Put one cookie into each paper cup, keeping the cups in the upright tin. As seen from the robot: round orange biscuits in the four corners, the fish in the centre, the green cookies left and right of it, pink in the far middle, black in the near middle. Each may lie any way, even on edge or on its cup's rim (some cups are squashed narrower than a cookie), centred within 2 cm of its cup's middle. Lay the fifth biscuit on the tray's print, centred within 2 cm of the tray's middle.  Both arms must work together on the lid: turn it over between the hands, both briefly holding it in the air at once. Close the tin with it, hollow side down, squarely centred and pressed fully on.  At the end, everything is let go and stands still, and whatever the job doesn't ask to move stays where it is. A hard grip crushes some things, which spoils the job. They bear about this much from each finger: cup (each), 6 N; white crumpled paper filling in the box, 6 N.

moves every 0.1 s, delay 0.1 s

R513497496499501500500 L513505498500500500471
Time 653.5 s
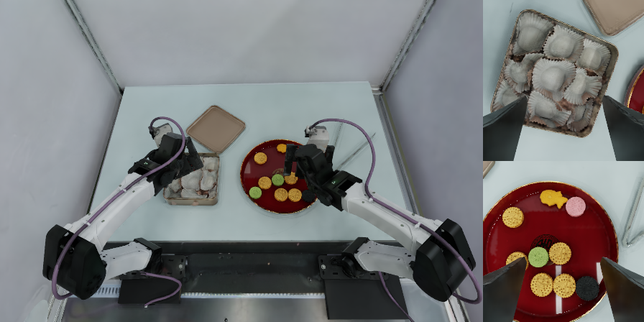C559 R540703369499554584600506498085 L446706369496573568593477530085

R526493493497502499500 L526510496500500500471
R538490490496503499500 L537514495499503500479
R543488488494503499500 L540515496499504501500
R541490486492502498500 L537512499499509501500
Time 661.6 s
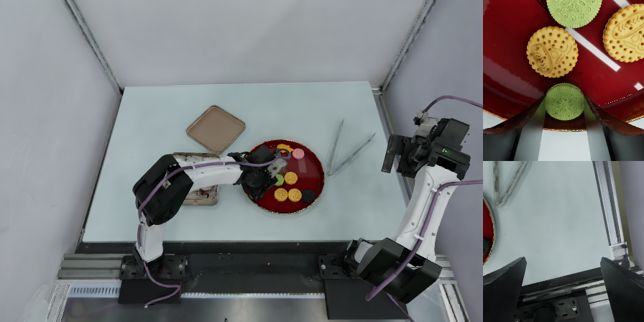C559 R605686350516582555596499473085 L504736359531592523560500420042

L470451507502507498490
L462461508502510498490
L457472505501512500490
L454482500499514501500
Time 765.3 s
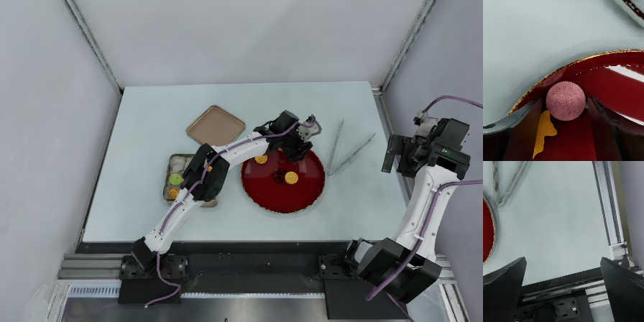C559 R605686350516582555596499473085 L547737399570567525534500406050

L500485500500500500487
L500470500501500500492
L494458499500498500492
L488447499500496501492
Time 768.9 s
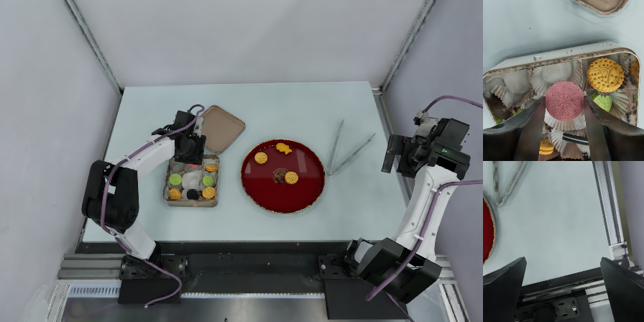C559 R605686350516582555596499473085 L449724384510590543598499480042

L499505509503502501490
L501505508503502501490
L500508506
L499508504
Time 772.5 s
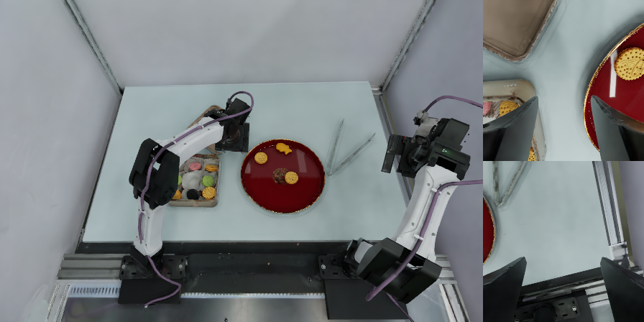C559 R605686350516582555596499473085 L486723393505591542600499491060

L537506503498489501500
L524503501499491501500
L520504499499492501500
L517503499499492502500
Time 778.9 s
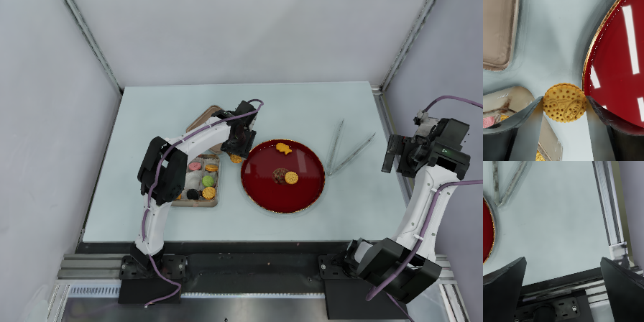C559 R605686350516582555596499473085 L487727390511594532592503460047

L484473499505534493490
L484474498505534494490
L481477497505534494490
L482478496505534494490
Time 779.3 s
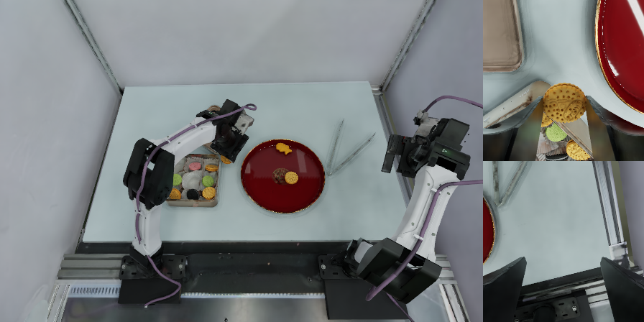C559 R605686350516582555596499473085 L479725388521594527577501436047

L481480494504535494490
L481480494504535494490
L480481491503535495490
L477483487502535495490
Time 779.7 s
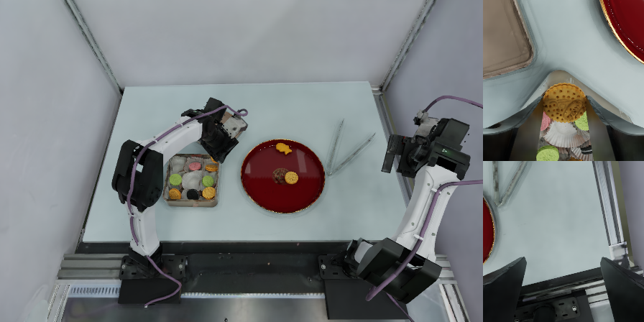C559 R605686350516582555596499473085 L471723388529593521556501417047

L476484484501535495490
L473484483500535495490
L472484482500534495490
L469484480500534495490
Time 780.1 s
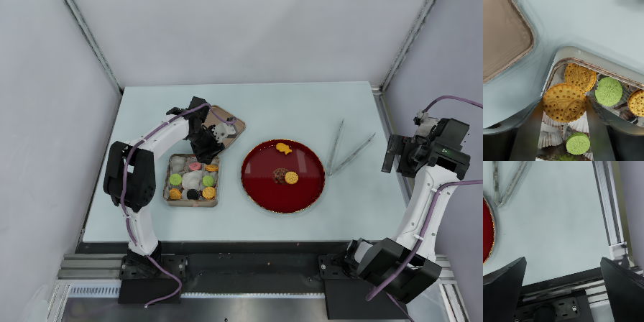C559 R605686350516582555596499473085 L461723387534593512531501405047

L467485477500533495490
L465485476500528495490
L465485476499522495490
L479485480499516494490
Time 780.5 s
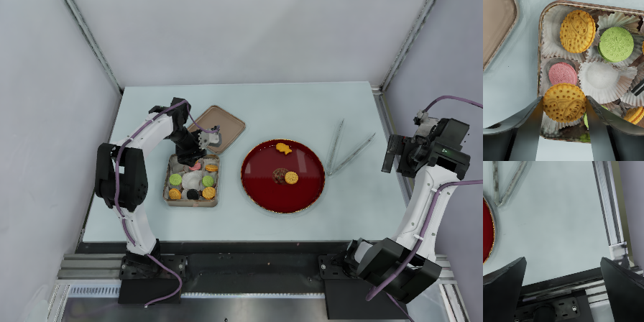C559 R605686350516582555596499473085 L448723384535594503507500400047

L484491485499511494490
L488496488499508494490
L489500490499506494490
L492501493499504494490
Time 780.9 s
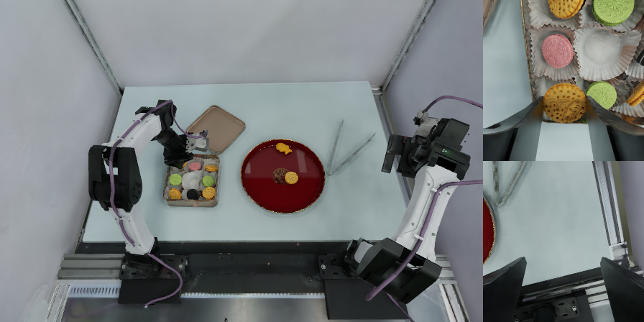C559 R605686350516582555596499473085 L439723383535594500499500400047

L496502496499503494490
L502503498499503494490
L504505498499503494490
L506506499499503494490
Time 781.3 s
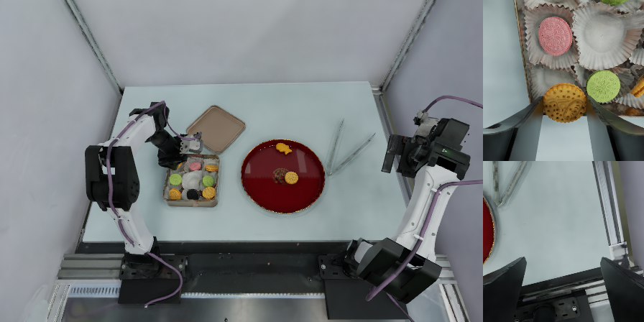C559 R605686350516582555596499473085 L435725383535594500498501400047

L505507499498502494490
L505506500499502494490
L505505501499501494490
L505502500499501494490
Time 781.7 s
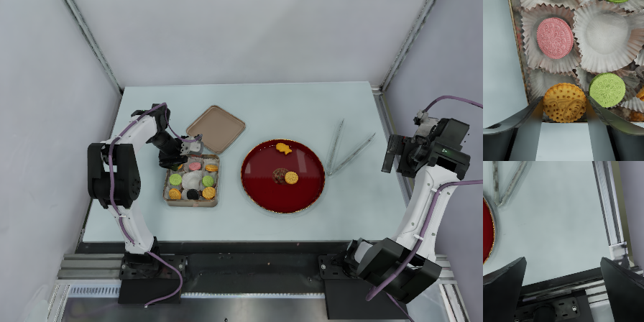C559 R605686350516582555596499473085 L435728383535594499496500400047

L506500499499501494490
L506498498499501494490
L507497497499501494490
L507497497499501494490
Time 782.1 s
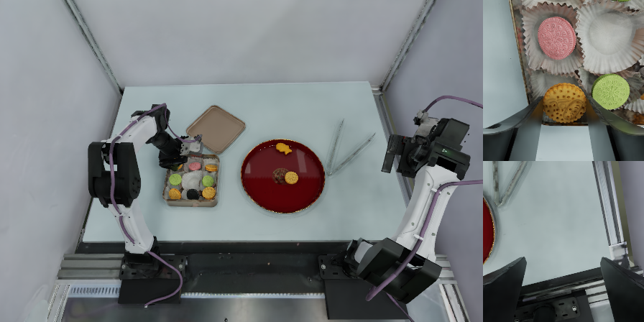C559 R605686350516582555596499473085 L434729384535593499496500400047

L507497497499501494490
L506497497499501495490
L505498497499501496490
L503498497
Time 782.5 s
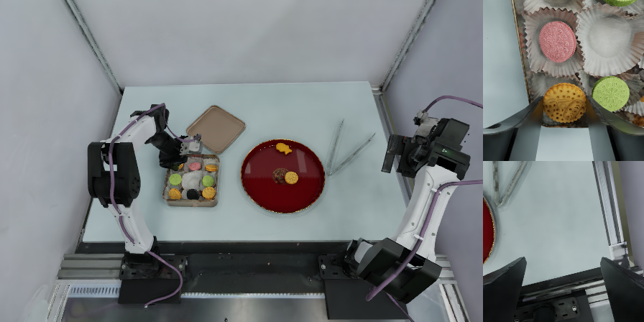C559 R605686350516582555596499473085 L435729384539592499496501400047

L502498498
L500499498
L499499498
L499499498
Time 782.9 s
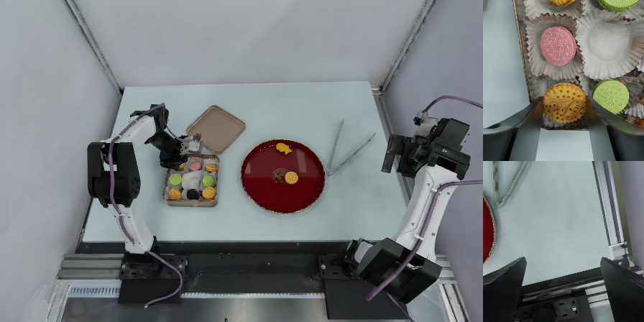C559 R605686350516582555596499473085 L436728384541591499495501400047

L499499498
hold
hold
hold
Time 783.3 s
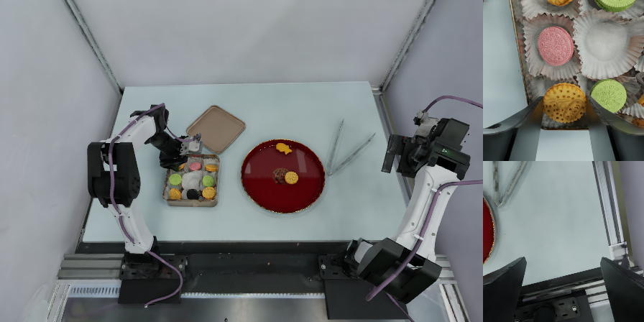C559 R605686350516582555596499473085 L436728383541591498495500400047

hold
hold
L499499501500500501514
L499499501500500501506
L501485499
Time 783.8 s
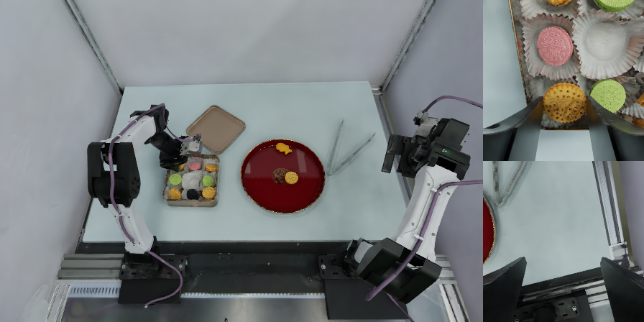C559 R605686350516582555596499473085 L436728383541591498495500400052

L503471498
L514464501501497500500
L524463505502495500500
L537472507502491499500
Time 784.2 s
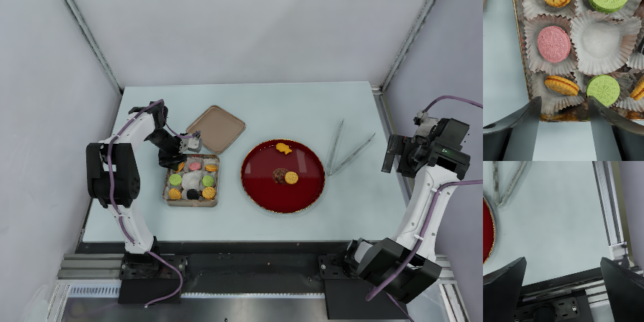C559 R605686350516582555596499473085 L437724383541591497496498400052

L545483509501487498500
L547491512501483496500
L547493518503479495500
L548494524505477494525
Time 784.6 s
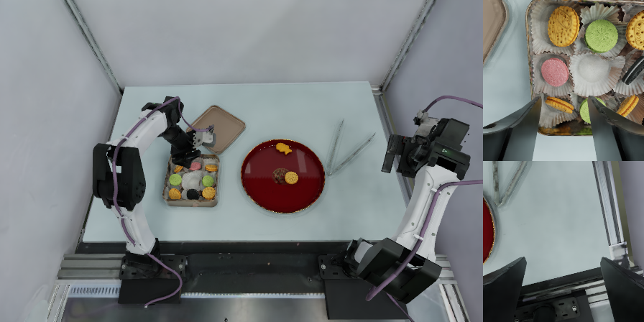C559 R605686350516582555596499473085 L449720382541591498504496400052

L550495526506475494525
L551496527506474493518
L551498527506472493500
L550500528506471493500
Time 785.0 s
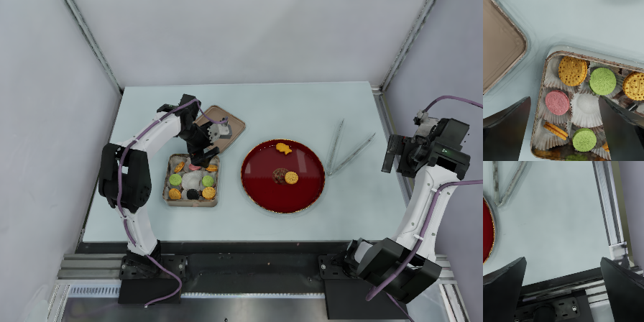C559 R605686350516582555596499473085 L463719386545589508523497403077

L549503528505470494500
L549506528505469494500
L549506528506468494500
L550503530508468493500
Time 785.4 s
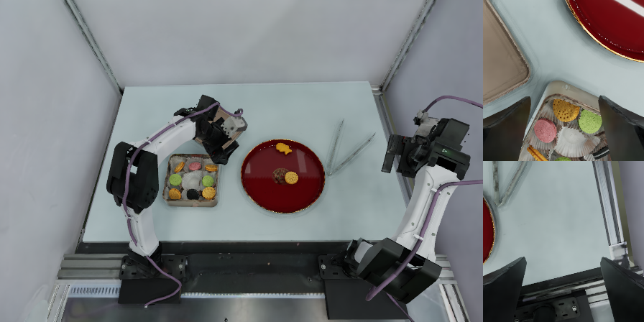C559 R605686350516582555596499473085 L477721389544588519545496411077

L551500531510467493500
L552499533511467493500
L553498534512467492500
L554495535513468492500
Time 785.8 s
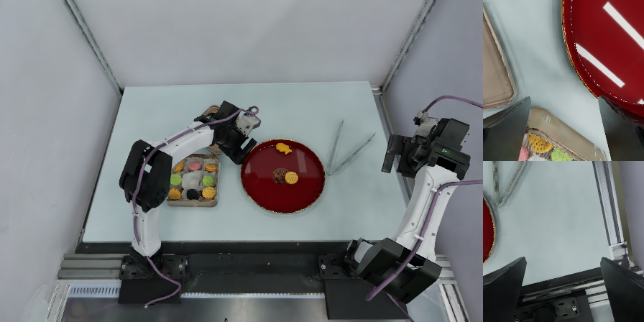C559 R605686350516582555596499473085 L490725391539587531566497425077

L553494535513468492500
L553493535514469492500
L552494533514470492500
L551495530513472493500
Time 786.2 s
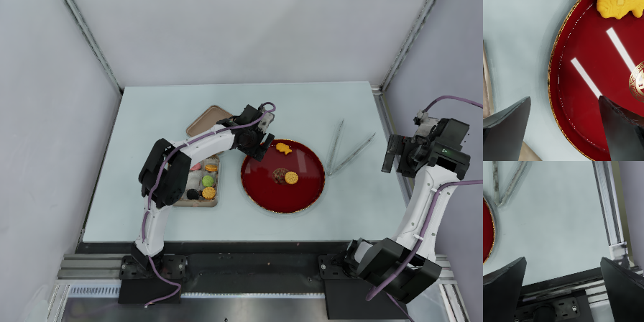C559 R605686350516582555596499473085 L504727395532584544582499442077

L551495529512473493500
L547496527511475494500
L538498521509478495500
L528500517508481497500
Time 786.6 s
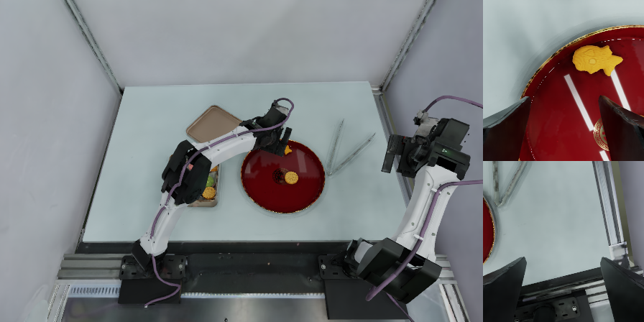C559 R605686350516582555596499473085 L520728401526579555591499459077

L517499513507486498500
L514498512506489499500
L514498511506491499500
L517497511506492498500
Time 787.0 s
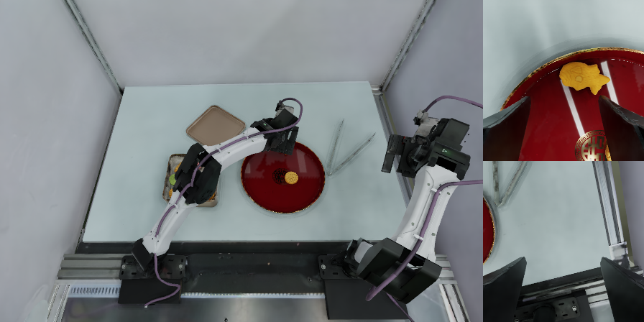C559 R605686350516582555596499473085 L525730403520578559595500468077

L516499509506493498500
L515499507505494499500
L514498507506495499500
L515497509506495498500
